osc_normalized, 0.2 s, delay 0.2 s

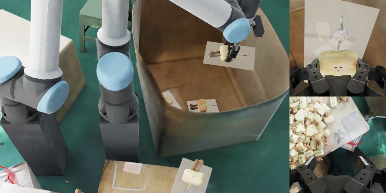R 328 -183 433, 2 -1 -100, -67 -74 -1, 85. L -188 601 232, -1 -9 -100, 100 -7 0, 64. Camera 687 272 1064, -62 0 -78, 1 100 0

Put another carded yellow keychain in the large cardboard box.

[0.000, 0.000, 0.000, 0.000, 0.000, 0.000, -1.00, -0.035, -0.017, -0.001, 0.001, -0.001, 0.026, 0.43]
